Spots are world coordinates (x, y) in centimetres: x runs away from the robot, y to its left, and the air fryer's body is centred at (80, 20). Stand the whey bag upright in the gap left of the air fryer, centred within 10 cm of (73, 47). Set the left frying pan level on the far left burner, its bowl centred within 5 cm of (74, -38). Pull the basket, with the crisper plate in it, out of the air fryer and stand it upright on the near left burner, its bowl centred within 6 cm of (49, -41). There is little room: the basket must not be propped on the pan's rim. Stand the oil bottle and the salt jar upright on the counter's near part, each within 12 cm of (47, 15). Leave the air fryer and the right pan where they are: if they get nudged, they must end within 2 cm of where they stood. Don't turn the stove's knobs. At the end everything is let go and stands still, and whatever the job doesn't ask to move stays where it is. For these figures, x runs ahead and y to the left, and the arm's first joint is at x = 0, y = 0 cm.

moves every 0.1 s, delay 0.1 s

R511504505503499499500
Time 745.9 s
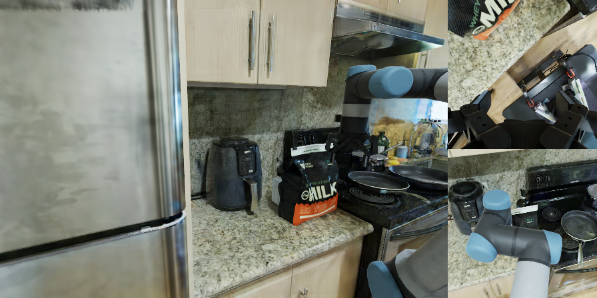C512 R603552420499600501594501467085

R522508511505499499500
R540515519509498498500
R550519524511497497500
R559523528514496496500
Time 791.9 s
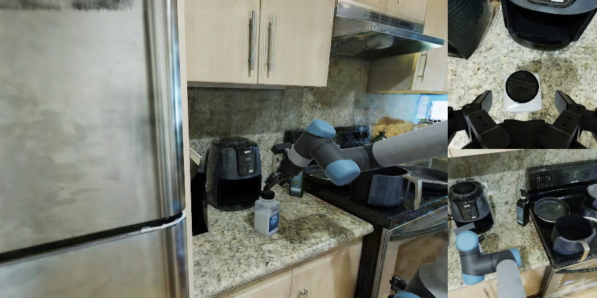C512 R550577442465582546579500561082

R538473542505508502500
R543473551505509503500
R546473559505510502500
R547474560505510502500
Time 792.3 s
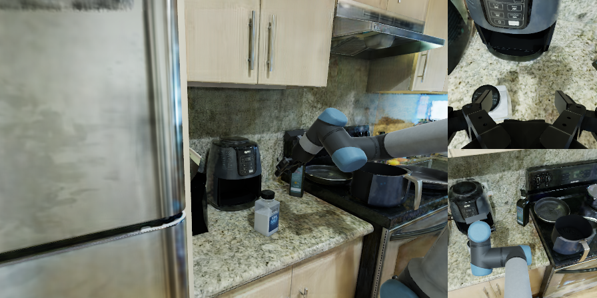C512 R562568456467578553585499553082

R546477561506511502500
R545479563506510503500
R543482564505510503492
R543483566505510503492
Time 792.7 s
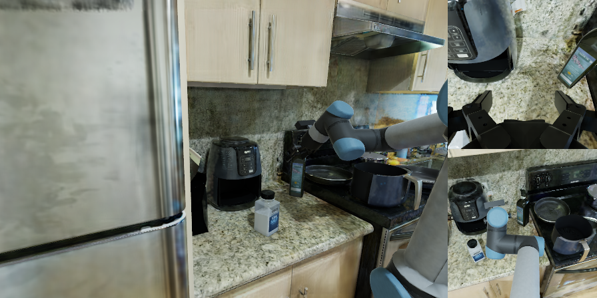C512 R581559481473572564592498540081

R542485566505510502486
R542486567505510502493
R540488566505509502489
R539489564505509503494
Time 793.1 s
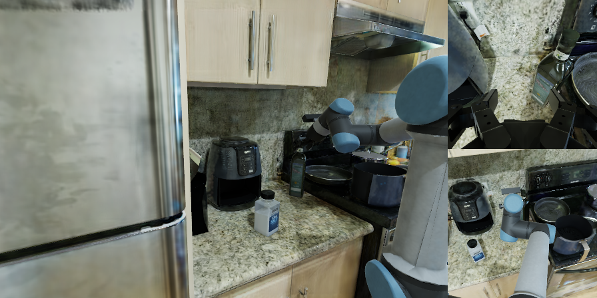C512 R594554502479568570595499530068

R530492550504507502493
R523494537502505502500
R511498518
R506499508
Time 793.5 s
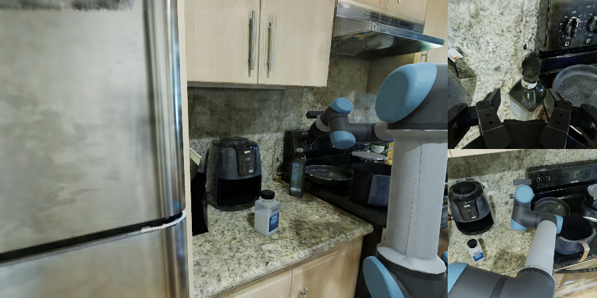C512 R605551520483564575598500522060

hold
hold
R500508510
R499515518
R497521526
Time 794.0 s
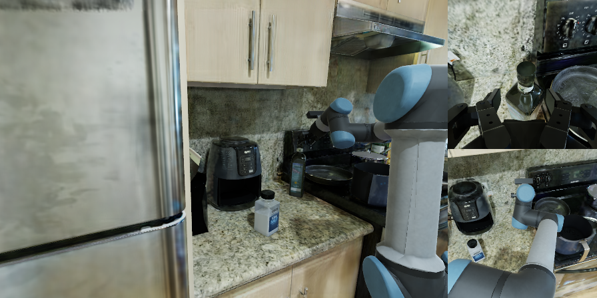C512 R605553523483564575598500521060

R496522528
R496521526
R497518522
R497515517
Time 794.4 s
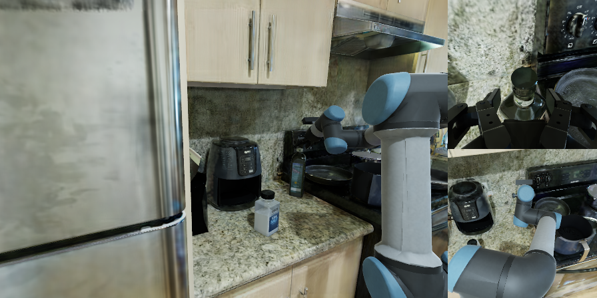C512 R604560531483564575598500521060

R497514516
R497509510500501500460
R499504505500501500460
R499501501500500500460
